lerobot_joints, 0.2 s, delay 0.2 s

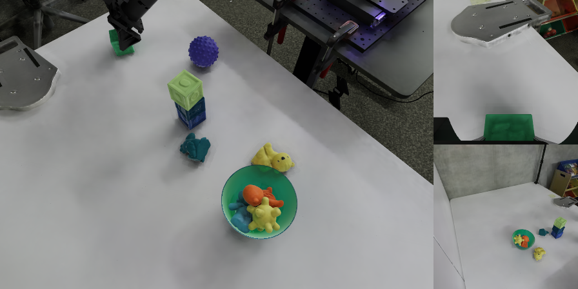R joints -40 171 136 -2 -12 -8, 543 -413 27, 74 -33 -59, -43 -90 -2, 45. Camera 756 258 627, -29 -34 -89, -75 66 -1
{"j1.pos": -39.8, "j2.pos": 171.2, "j3.pos": 136.2, "j4.pos": -2.2, "j5.pos": -12.4, "j6.pos": -7.9, "grip.pos": 61}

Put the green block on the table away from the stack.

{"j1.pos": -39.7, "j2.pos": 171.5, "j3.pos": 135.6, "j4.pos": -2.0, "j5.pos": -12.3, "j6.pos": -7.9, "grip.pos": 100}
